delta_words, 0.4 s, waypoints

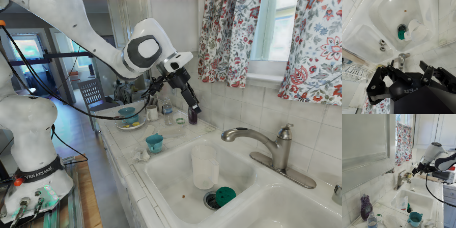R 85 234 595, 50 87 -3, 7 0 100, 88. Camera 532, -3 39 92, 100 8 0

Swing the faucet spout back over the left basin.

done
